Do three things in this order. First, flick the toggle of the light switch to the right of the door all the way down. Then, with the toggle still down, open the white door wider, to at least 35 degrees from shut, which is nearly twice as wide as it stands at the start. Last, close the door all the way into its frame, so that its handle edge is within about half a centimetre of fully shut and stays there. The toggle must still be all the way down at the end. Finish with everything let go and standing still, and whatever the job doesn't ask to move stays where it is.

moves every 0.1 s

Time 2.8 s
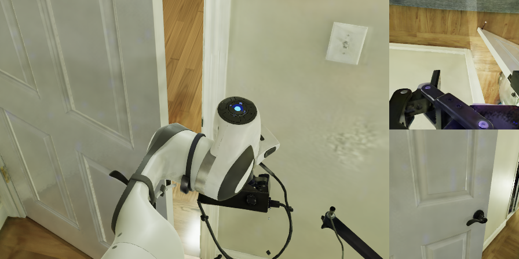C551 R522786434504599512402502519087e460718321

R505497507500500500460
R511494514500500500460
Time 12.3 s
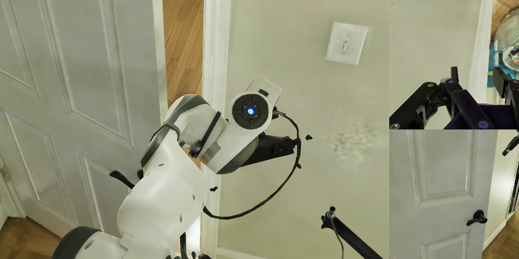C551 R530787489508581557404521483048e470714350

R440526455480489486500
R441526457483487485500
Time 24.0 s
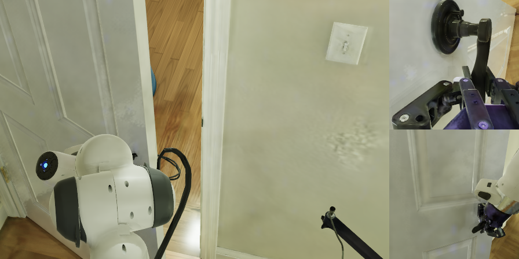C551 R443864493531587539448549430020e465728395

R550499573502483501490
R549499577502483501490
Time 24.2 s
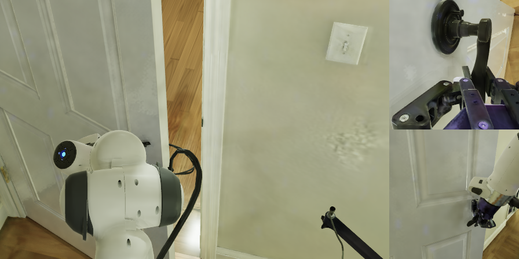C551 R450864503528587540453549426021e468731399

R547500580502483501490
R544500583502483501490
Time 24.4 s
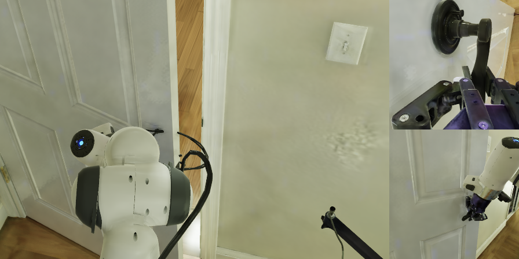C551 R456864513525587542458548423021e472735403

R542500585502483501490
R537500583503484501490
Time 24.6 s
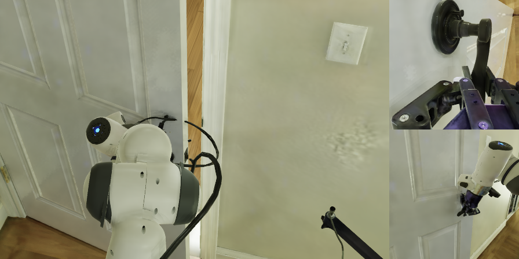C551 R462864523522588543464548420021e476740407

R533500580503485501490
R527500570504487501490
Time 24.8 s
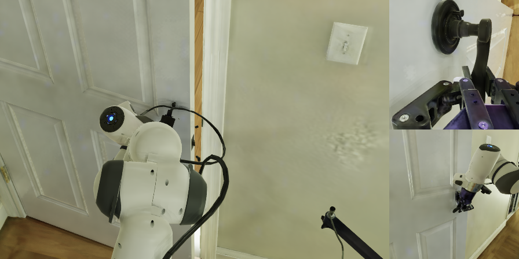C551 R467864533519588544469548418021e480745411

R522500561504488501490
R516500548503491501490
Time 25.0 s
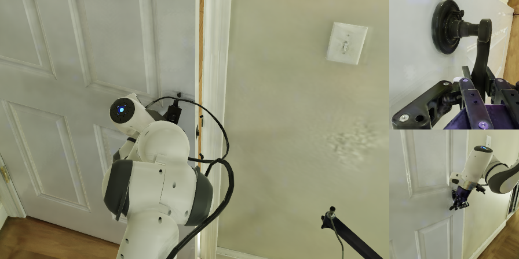C551 R470863540516588545473548417021e482750414

R512501539503492501490
R510501532503494501490
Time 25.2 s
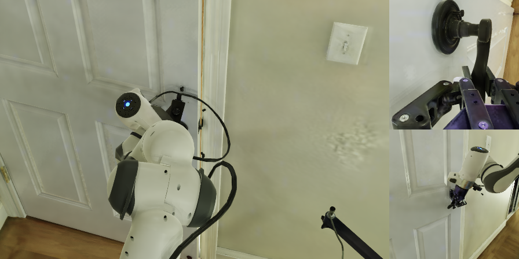C551 R472863545515588546475548416021e484754416

R508501528503494501490
R507501526503495501490
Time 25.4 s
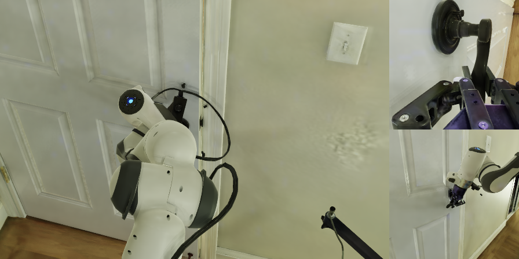C551 R473863548514588546476548416021e485756417

R507501525503495501490
R505501520503496501490
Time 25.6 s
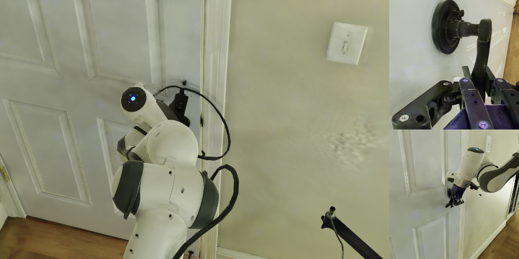C551 R473863550513588546477548415021e485758418

R504501516503496501490
R503501512503497501490
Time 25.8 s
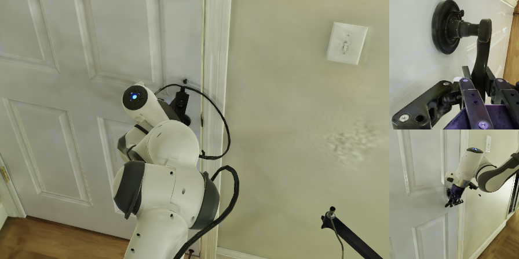C551 R474863551513588546478548415021e485759418

R502501510503498501490
R502501508503498501490
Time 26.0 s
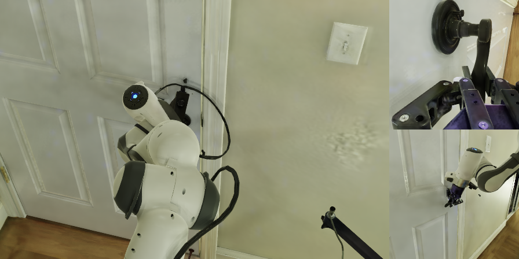C551 R474863551513588546478548415021e486759418

R502501508503498501490
R502502507503498501490
